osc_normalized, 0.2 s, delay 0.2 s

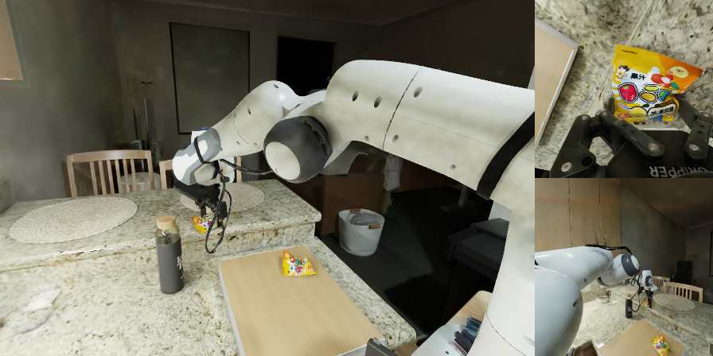R 809 70 5, 11 -8 -99, 96 26 9, 89. Camera -4 403 443, 78 -55 -30, -57 -82 2

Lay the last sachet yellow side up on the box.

[-0.003, 0.001, -0.005, 0.002, -0.006, 0.002, 0.07]
